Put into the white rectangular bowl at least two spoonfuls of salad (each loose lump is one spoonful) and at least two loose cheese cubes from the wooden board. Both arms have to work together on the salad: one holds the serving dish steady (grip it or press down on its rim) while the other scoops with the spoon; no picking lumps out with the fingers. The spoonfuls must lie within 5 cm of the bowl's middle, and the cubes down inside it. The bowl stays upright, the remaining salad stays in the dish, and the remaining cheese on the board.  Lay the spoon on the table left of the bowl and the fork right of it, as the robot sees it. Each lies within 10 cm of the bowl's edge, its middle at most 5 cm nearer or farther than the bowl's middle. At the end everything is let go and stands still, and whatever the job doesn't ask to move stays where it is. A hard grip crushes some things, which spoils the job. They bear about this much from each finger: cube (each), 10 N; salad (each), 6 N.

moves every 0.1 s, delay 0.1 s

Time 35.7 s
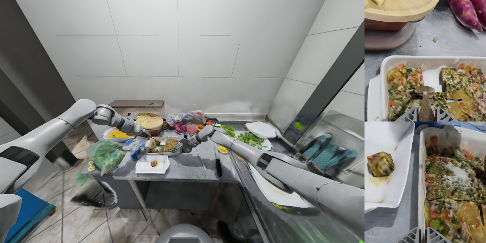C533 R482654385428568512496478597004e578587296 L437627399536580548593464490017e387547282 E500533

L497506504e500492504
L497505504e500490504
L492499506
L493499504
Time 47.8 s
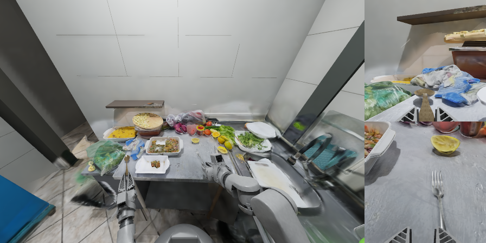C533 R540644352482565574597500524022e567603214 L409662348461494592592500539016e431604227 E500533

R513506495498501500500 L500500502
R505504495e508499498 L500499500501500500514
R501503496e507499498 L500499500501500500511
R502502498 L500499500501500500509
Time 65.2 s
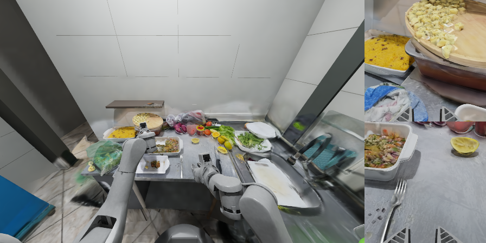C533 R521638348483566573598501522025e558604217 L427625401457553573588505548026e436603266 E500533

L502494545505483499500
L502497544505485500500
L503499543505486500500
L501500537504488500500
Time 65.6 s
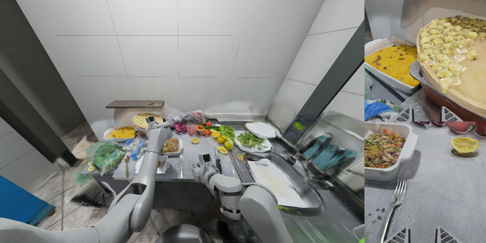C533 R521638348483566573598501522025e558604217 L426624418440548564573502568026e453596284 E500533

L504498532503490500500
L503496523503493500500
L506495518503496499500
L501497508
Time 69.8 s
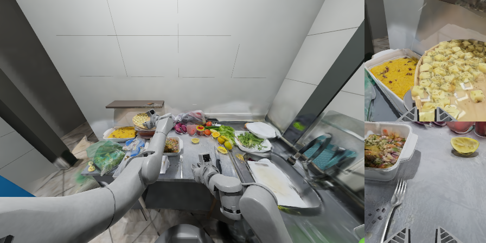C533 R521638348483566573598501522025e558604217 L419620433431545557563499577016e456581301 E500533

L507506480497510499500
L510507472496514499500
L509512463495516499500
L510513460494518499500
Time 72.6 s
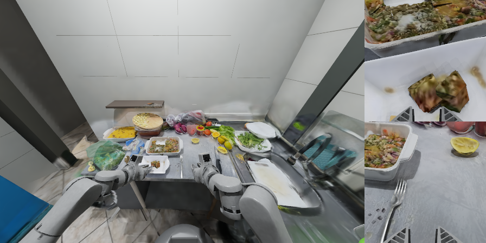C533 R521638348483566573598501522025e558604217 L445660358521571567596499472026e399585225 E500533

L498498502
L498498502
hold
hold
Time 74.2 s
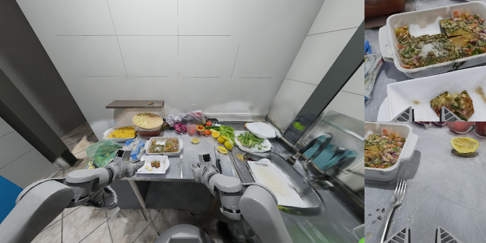C533 R521638348483566573598501522025e558604217 L435637352517566574598500478026e399579211 E500533

L480488461503495498500
L486492473502497498500
L492497482500498499500
L497499491
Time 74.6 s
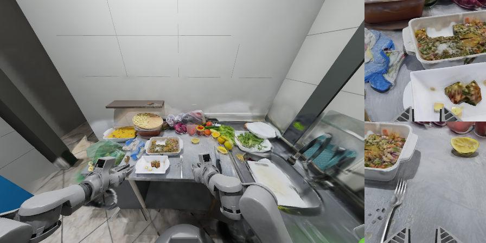C533 R521638348483566573598501522025e558604217 L427632340513562578599500483026e403568192 E500533

L501500496
L501500499
hold
hold
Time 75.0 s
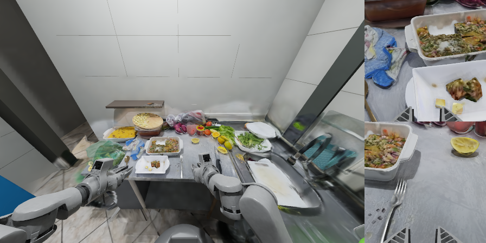C533 R521638348483566573598501522025e558604217 L427632338513562577599499484026e404567190 E500533

hold
hold
hold
hold
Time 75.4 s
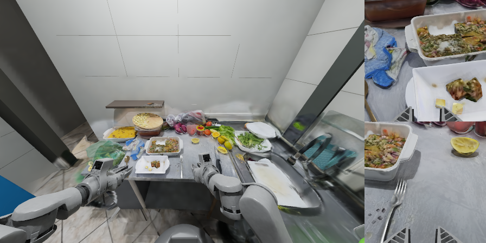C533 R521638348483566573598501522025e558604217 L426632338513562577599499484026e404567190 E500533

hold
hold
hold
hold
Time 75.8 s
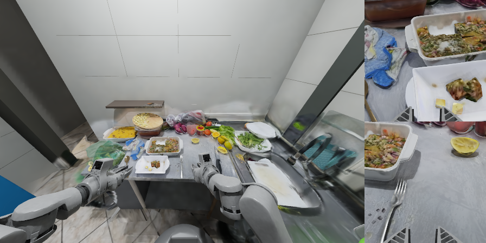C533 R521638348483566573598501522025e558604217 L426632338513562577599499484026e404567190 E500533

hold
hold
hold
hold
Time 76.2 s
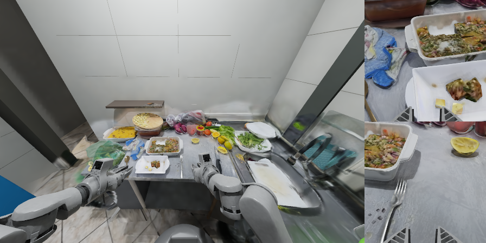C533 R521638348483566573598501522025e558604217 L427632338513562577599499484026e404567190 E500533

done
